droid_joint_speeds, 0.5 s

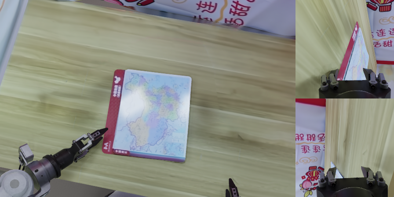R joints -146 29 34 136 129 26 -26, 248 -229 62, 87 24 -44, -42 -11 -90, 65. L joints 112 -38 -34 -125 -120 12 -4, 330 165 34, 69 -58 -44, 32 -29 90, 64. Camera 175 -6 1110, 26 5 -96, 19 -98 0

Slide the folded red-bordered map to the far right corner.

[0.00, 0.00, 0.00, 0.00, 0.00, 0.00, 0.00, 0.28, -0.15, -0.08, 0.28, -0.11, 0.16, -0.08, -0.13, 0.27]
